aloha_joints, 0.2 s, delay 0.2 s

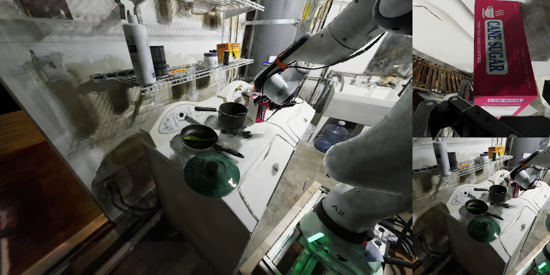R joints -49 6 26 -136 45 189 -48, 556 -325 133, 59 -33 -74, 39 91 -9, 88. Camera 79 477 478, 65 -49 -58, -60 -80 2
[-0.850, 0.110, 0.455, -2.374, 0.779, 3.295, -0.841, 1.00]

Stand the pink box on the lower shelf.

[-0.865, 0.180, 0.465, -2.327, 0.769, 3.320, -0.863, 0.55]
